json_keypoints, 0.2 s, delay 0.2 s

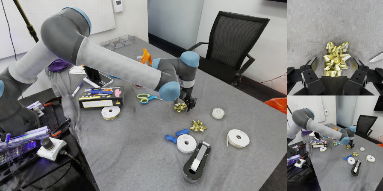R 732 -367 21, 0 0 -100, -11 99 0, 72. Camera 271 -718 617, 39 62 -68, 82 -57 -5
{"arm": {"points": [732.2, -366.9, 141.2, 736.5, -413.2, 21.3, 726.8, -321.6, 21.0]}}

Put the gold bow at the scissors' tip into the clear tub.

{"arm": {"points": [732.9, -363.5, 137.9, 733.8, -377.2, 18.0, 730.9, -350.9, 17.9]}}
